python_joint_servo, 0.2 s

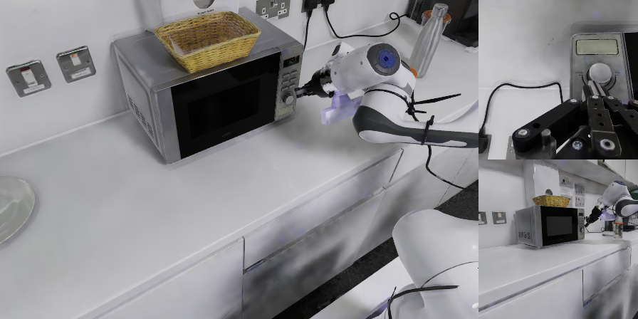R joints -110 71 96 -134 -102 138 43, 597 -177 126, 72 -6 -69, 7 100 -1, 0. Camera -54 444 741, 59 -38 -71, -53 -85 0
arm.servo_j([-1.921, 1.237, 1.681, -2.347, -1.785, 2.409, 0.757])
arm.gripper.move(0.000)

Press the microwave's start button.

arm.servo_j([-1.908, 1.242, 1.671, -2.331, -1.797, 2.423, 0.752])
